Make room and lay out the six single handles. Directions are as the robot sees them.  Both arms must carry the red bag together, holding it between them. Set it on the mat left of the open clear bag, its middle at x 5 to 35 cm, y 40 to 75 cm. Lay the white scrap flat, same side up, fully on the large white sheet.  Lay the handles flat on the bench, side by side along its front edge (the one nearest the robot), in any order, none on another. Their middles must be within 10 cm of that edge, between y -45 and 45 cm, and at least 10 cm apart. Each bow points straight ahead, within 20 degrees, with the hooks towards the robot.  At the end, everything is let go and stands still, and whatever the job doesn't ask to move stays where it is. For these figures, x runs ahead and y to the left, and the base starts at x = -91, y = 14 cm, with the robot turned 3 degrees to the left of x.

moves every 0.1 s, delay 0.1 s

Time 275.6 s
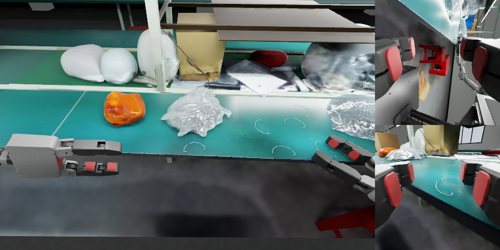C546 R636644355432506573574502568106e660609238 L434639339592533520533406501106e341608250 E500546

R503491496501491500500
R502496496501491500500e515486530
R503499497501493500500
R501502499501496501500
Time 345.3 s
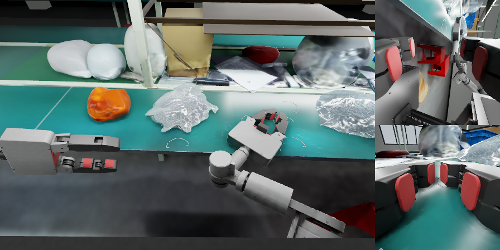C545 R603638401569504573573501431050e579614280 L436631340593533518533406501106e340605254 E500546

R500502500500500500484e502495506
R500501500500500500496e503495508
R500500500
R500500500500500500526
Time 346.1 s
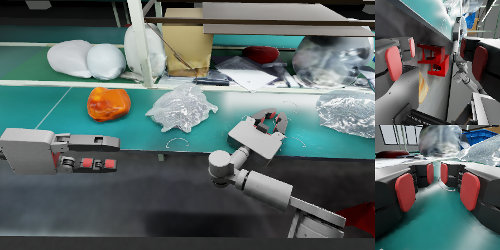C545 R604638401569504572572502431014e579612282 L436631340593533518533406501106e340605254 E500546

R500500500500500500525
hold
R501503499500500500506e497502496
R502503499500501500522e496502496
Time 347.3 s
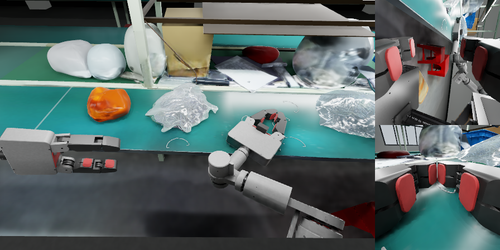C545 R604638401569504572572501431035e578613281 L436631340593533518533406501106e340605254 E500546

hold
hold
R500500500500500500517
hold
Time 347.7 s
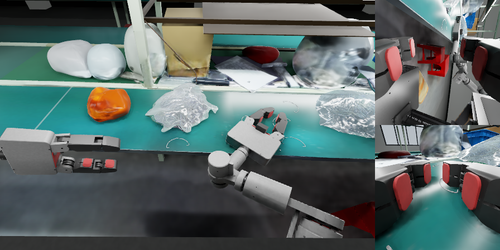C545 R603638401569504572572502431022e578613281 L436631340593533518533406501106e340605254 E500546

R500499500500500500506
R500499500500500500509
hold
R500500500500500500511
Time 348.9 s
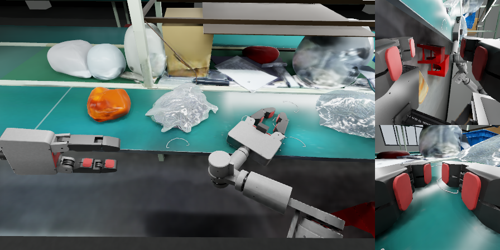C545 R604638401569504572572502431012e578613281 L436631340593533518533406501106e340605254 E500546

R500499500500500500517
hold
R500501499
R500499499499500500521
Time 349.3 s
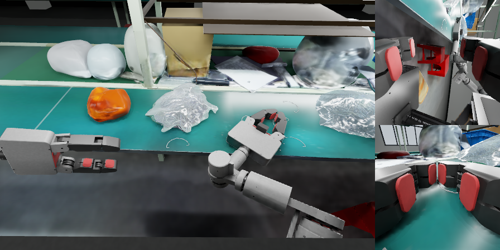C545 R603638401569504572572502431035e578613281 L436631340593533518533406501106e340605254 E500546

hold
R500500500500500499505
R500500500500500499521
R500499500500500500495
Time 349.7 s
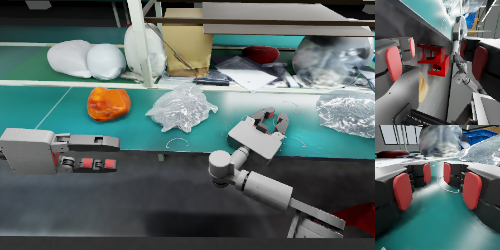C545 R604638401569504572572502431029e579613281 L436631340593533518533406501106e340605254 E500546

hold
R498498501500500499525
hold
hold
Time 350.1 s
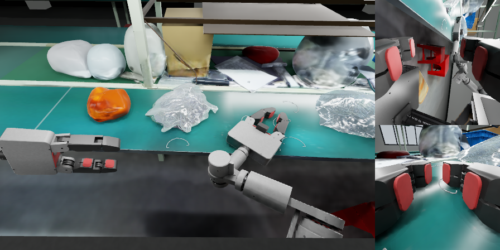C545 R603638401569504572572501431011e578613281 L436631340593533518533406501106e340605254 E500546

R500499500500500500519
hold
hold
R500500500500500500513
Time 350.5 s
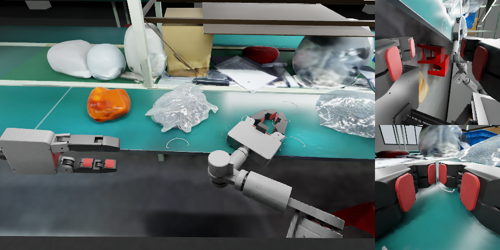C545 R604638401569504572572501431030e578613281 L436631340593533518533406501106e340605254 E500546

R500499500500500500509
hold
R500499500500500500511
R501500500501500500511
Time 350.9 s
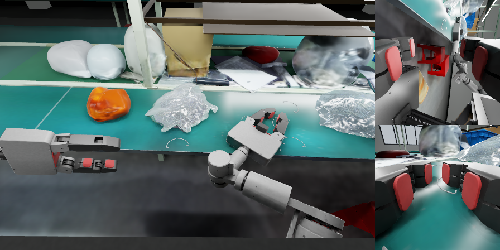C545 R604638401569504572572501431036e578613281 L436631340593533518533406501106e340605254 E500546

hold
R500499500500500500506
R499499500500500500516
R500500500500500500495
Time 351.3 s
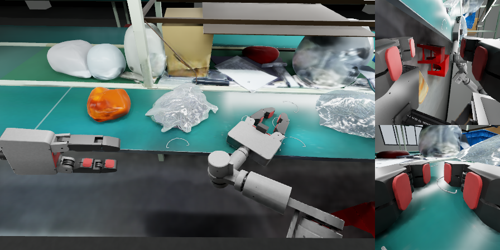C545 R604638401569504572572501431027e578613281 L436631340593533518533406501106e340605254 E500546

R501500500500500500506
R500499500500500500522
R500500500500500500495
hold
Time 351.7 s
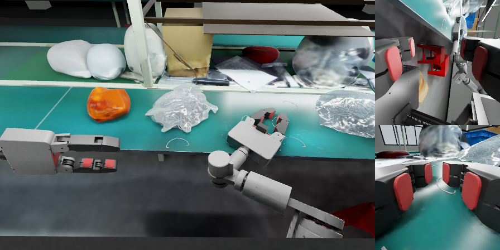C545 R604638401569504572572501431010e578613281 L436631340593533518533406501106e340605254 E500546

R500499500500500500518
R500499500500500500495
hold
R500500500500500500518
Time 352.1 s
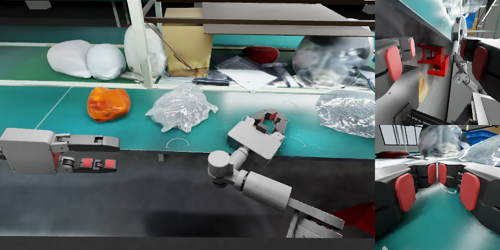C545 R604638401569504572572501431035e578613281 L436631340593533518533406501106e340605254 E500546

hold
hold
R499499500500500500512
R500500500500500500509
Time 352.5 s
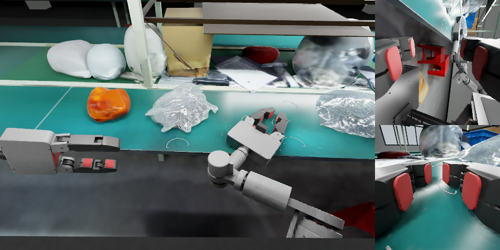C545 R603638401569504572572502431035e578613281 L436631340593533518533406501106e340605254 E500546

R500494500500500500540
R500488500500500500540
R499491496500494500540
R496495493499488500540
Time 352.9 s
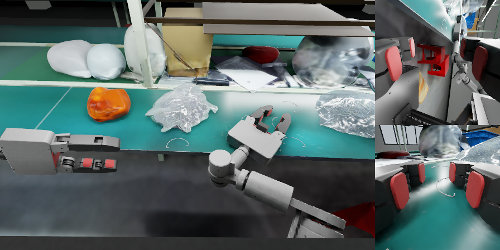C545 R602635401566504575575502434089e585615279 L436631340593533518533406501106e340605254 E500546

R499502490499486500520
R498506490499486500505e556514481
R499505494499492499507e532505491
R502502498
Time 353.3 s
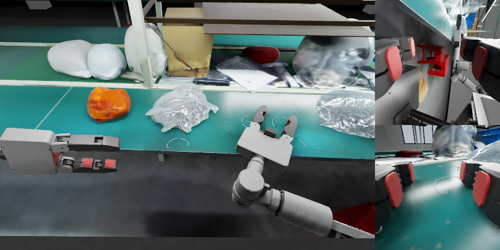C545 R602637397553506585585501447106e602622273 L436631341593533518533406501106e340605254 E500546

hold
hold
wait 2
R496500499500497500500
R493500498501494500500
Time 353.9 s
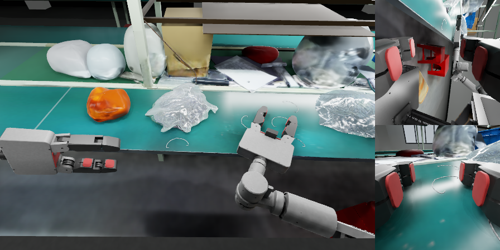C545 R602636397552505585586501448106e606622272 L436631340593533518533406501106e340605254 E500546

R494501498500494500500
R495500498500495500500
R498500499
hold
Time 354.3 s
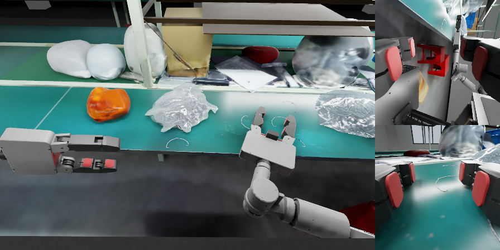C545 R599636397546505589589501454106e610623270 L436631340593533518533406501106e340605254 E500546

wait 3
R500501500
R500503500
hold
R499501500
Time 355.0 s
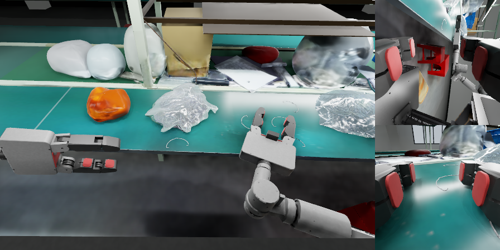C545 R599637397545505589589501455106e611623270 L436631340593533518533406501106e340605254 E500546

R500502500
hold
R500502500
hold
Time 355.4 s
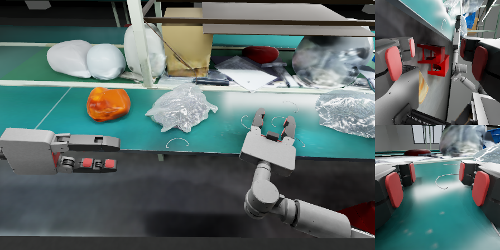C545 R599638397545505589589501455106e611623270 L436631340593533518533406501106e340605254 E500546

R500502500
R500502500
R500502500
R499502500
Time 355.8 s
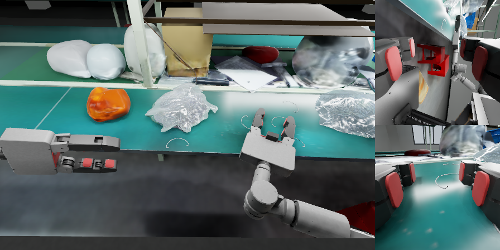C545 R599638397545504589589501455106e611623269 L436631340593533518533406501106e340605254 E500546

R500500500
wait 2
R500500500
R500499500
R501498500
hold
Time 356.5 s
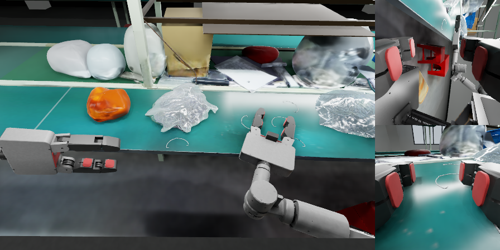C545 R599638397545505589589501455106e611623270 L436631340593533518533406501106e340605254 E500546

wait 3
R498498500
R497496501
R498497501
hold
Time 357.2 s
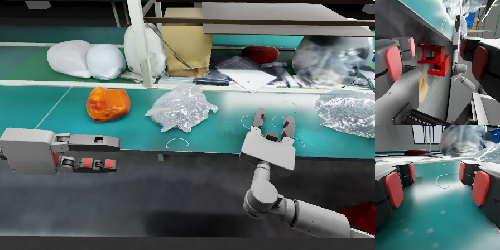C545 R599638397545505589589501455106e611623270 L436631340593533518533406501106e340605254 E500546

hold
hold
R500500500500500500460
R500501500500500500460
R500502500500500500460
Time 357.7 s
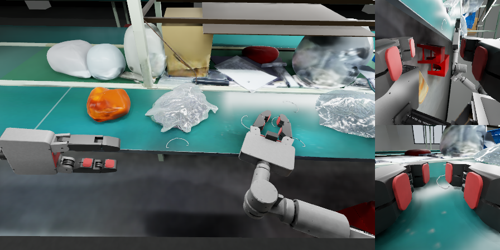C545 R599638397545505589589501455070e610623270 L436631340593533518533406501106e340605254 E500546

R500503500500500500460
R500504500500500500496
R500502500500500500479
hold
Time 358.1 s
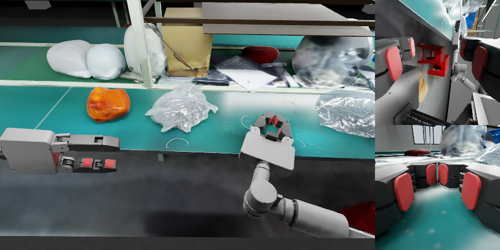C545 R599638397545504589589501455002e610623270 L436631340593533518533406501106e340605254 E500546

hold
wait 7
R500501500
R500502500
R500503500
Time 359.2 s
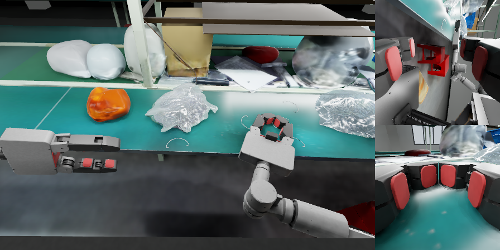C545 R599638397545504589589501454002e610623270 L436631340593533518533406501106e340605254 E500546

R500502500
hold
R500498500
R500495500
R503492497
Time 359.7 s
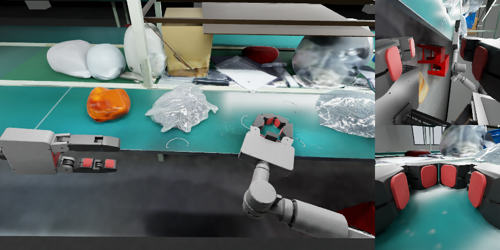C545 R599638397545504589589501454002e611623269 L436631340593533518533406501106e340605254 E500546

R506490493
R510490490
R511490489
R508494494
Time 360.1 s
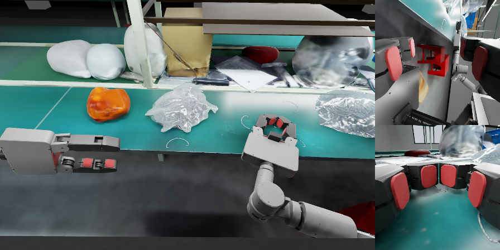C545 R601635393545505589589501455002e613623268 L436631340593533518533406501106e340605254 E500546

R503497498
hold
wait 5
R500493500e500493500 L500493500e500492502
R500486501e500486500 L500486500e500485502
